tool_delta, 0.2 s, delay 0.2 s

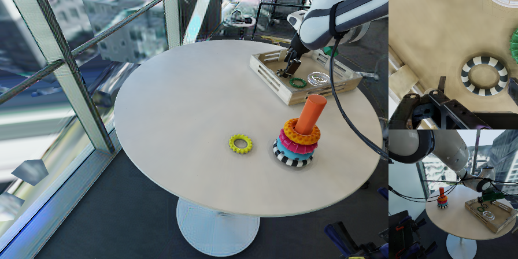R 367 471 785, -8 95 29, -27 26 -93, 78. Camera 499, 0 72 69, 100 1 0

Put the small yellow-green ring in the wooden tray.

R496514447497501500499
